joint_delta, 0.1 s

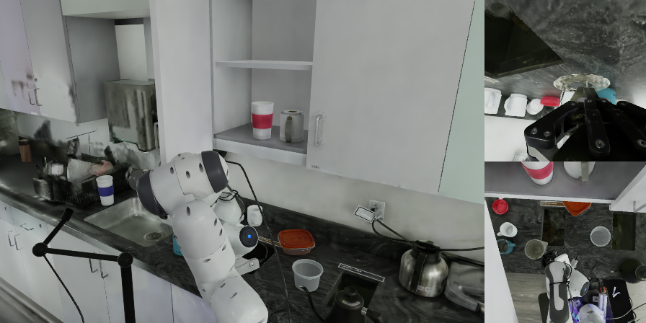R joints -40 -20 66 -159 129 146 -138, 431 200 82, 55 51 -66, -72 70 -6, 3. Camera -708 -267 887, 90 30 -31, 31 -95 0

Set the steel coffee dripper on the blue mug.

R514486481487480479526497
